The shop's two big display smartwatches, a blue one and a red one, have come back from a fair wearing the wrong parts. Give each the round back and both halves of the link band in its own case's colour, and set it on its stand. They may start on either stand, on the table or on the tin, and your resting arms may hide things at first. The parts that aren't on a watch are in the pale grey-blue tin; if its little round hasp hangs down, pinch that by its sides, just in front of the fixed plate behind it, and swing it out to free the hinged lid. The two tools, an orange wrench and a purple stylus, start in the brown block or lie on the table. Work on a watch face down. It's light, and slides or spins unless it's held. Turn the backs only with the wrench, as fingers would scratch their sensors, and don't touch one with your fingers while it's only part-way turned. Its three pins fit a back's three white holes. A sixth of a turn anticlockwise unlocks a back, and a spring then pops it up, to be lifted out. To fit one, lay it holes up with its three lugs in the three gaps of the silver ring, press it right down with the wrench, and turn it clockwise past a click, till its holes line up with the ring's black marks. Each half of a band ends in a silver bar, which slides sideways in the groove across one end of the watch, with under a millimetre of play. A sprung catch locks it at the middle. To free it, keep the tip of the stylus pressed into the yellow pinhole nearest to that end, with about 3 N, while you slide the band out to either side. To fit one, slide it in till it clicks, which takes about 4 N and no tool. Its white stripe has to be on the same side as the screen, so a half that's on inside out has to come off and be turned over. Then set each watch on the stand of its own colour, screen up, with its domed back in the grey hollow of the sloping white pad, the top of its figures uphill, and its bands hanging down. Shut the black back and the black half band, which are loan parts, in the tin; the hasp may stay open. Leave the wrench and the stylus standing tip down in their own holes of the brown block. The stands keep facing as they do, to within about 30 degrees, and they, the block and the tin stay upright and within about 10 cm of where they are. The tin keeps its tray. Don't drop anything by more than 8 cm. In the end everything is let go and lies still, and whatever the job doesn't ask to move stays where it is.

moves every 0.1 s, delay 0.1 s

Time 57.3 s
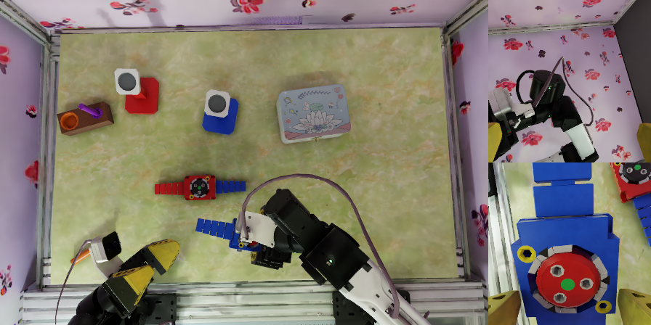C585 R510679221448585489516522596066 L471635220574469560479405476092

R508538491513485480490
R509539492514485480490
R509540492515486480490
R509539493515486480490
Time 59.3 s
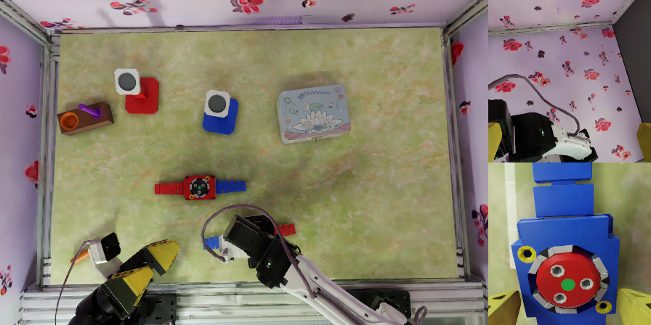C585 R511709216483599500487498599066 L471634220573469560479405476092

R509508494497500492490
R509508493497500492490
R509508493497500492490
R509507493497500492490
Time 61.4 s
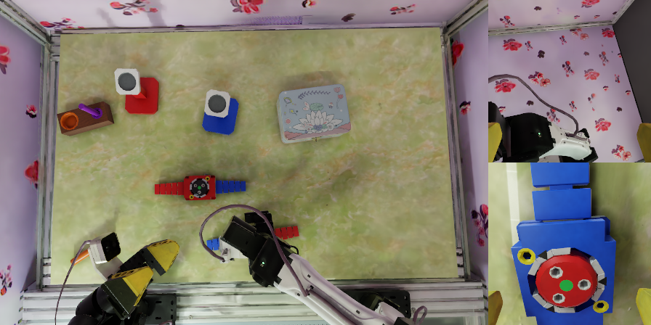C585 R512711215490599499487500599093 L471634220573469560480405475083

R502502499 L486527522493498519472
R502502499 L484532527491500519492
R502502499 L483535529490502518500
R502494501501500502500 L483535526491504518500
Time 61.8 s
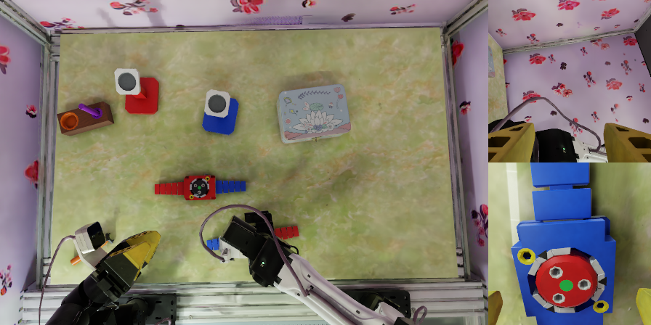C585 R512711215490599499487500599093 L464639228572484568497402480046

R503485502502501504500 L484530523493504520500
R504481502503501505500 L487526517495505518500
R503472503504501508500 L485527518494504519500
R502465503506501510500 L482531520492503519500
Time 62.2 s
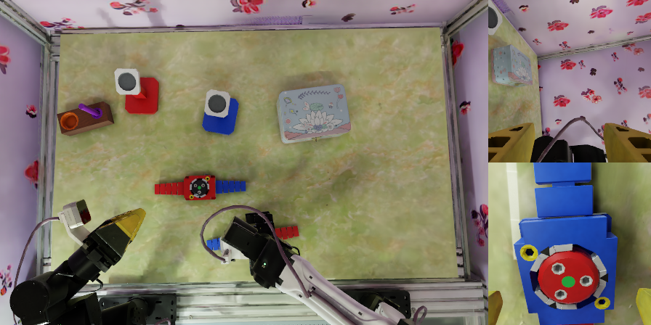C585 R513709214489599499487499599093 L456645238571502570516402487046

R502469502505501509500 L485528516493503516500
R502479502503501506500 L484529517492503516500
R503488502501501503500 L482531517491502517500
R503493501 L484523516492501515500
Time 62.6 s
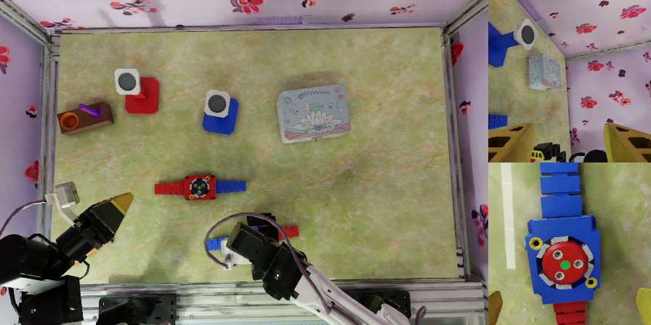C585 R512702215482598503488494599093 L449651246569519569533406494046

R503493501 L481525519492500517500
R502493502 L479528521491499518500
R502493502 L479526521491499516500
R502493502 L478528522490498517500
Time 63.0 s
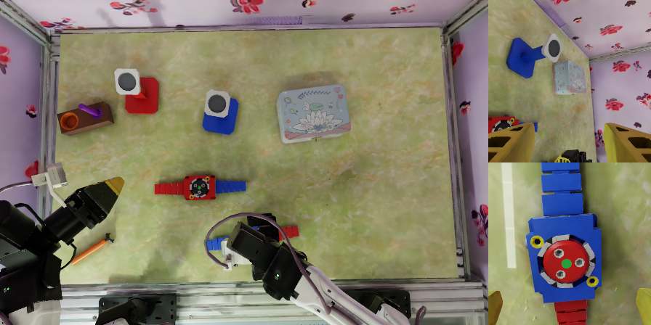C585 R512702215483598503488495599093 L442654254564534569548413498046

R501494501 L477529523489498519500
R501496500 L482526519491499515500
L480528520490498516500
L479530521489498517500
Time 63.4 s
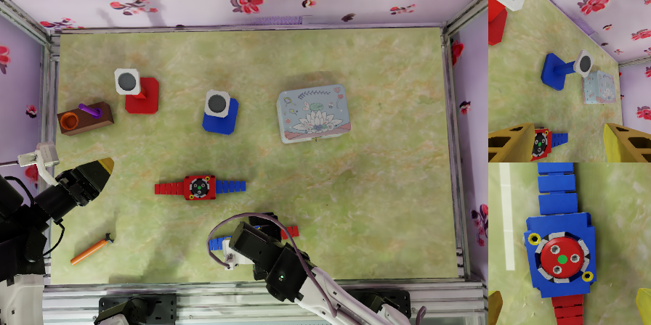C585 R513701215481598504489494599093 L434658262555549568563423505046

L481526520490498515500
L481527522490499517500
L480530522489498518500
L483526520490499515500
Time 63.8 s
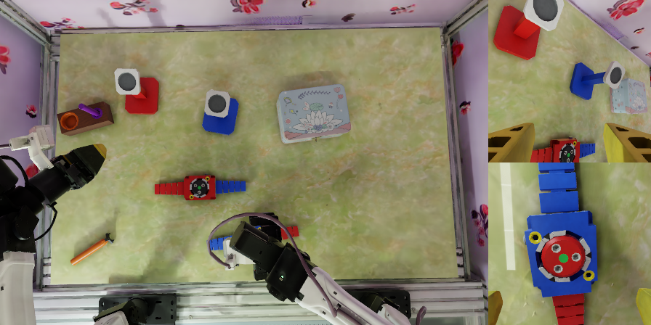C585 R513701215481598504489494599093 L427662270543561566575435511046

L480529521489498516500
L478531521488497518500
L482528519490498515500
L481530520489498517500
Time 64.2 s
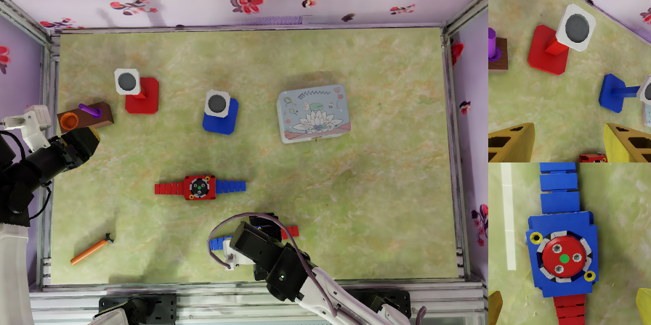C585 R513701215481598503489494599093 L419666278530571563585449516046

L479532521488497518500
L482528519490498516500
L481531519489497517500
L478532519488497518500
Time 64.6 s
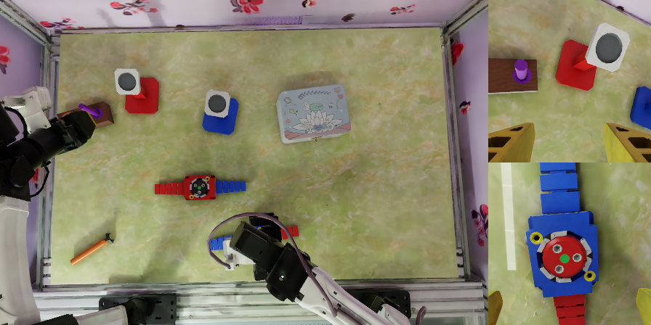C585 R513701215481598503489494599093 L413670286516579560592466521046

L481529518490497516500
L483530517489497515500
L487529514489497514500
L488526516490497514500
